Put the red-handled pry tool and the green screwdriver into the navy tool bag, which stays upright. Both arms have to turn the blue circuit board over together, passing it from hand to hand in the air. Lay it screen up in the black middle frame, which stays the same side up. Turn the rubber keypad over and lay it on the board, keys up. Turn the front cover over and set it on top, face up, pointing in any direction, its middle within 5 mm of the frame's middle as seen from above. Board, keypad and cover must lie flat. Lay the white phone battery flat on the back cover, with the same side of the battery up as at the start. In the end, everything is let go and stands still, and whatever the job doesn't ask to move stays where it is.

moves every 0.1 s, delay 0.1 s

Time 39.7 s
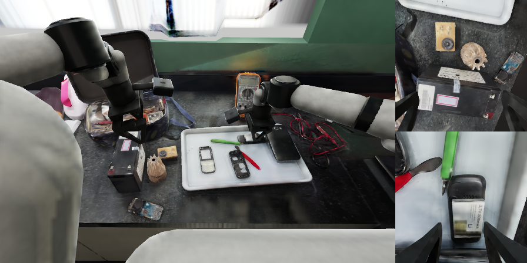C546 R548621370501600500491500600044e597549298 L464589342517598501525496403089e411524271

R521473488501504501500 Le503490500
R520482488500504501500 Le504489500
R524486487500505501500 L513500507501503502460
R525486483500504502500e518478481 L526504512502507503460
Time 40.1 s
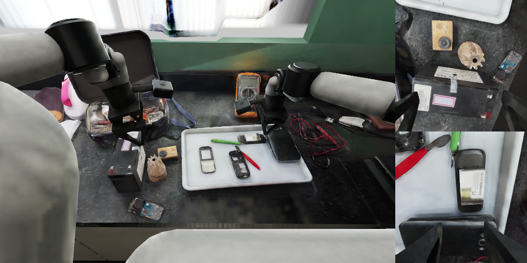C546 R555613366500600499495501600044e603542293 L465589343516599502524498403075e413524273

R526486485500504501500e517477480 L530509507499507503460
R531486486501505500500 L529510506499507503473
R527485482501504502500 L528508511500507504489
R525485484501504502500 L527508508500507503500e519499524
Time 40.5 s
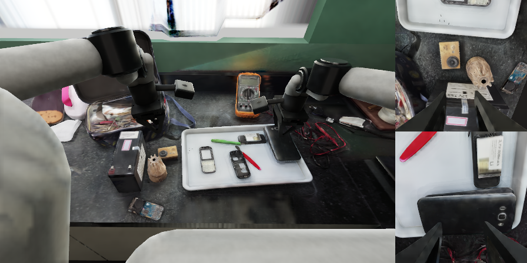C546 R566608359497600500502500600044e609535285 L477593348512599501514499401027e418529283

R529487484500505501500 L528509507500508504500e520498524
R528488481500504502500 L529508510501509504500
R526488483500504501500 L528507510500508504500
R527487484500505501500 L528509507499508504500
